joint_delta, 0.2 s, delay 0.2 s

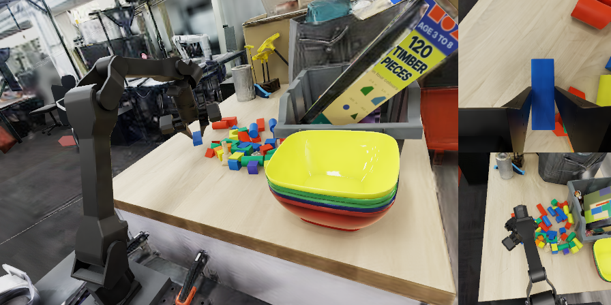R joints 8 116 102 -57 -11 -28, 458 94 54, 29 23 -93, 60 -80 -1, 25. Camera -112 -412 353, 73 51 -46, 46 -86 -21

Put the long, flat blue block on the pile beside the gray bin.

R460506586414492474493
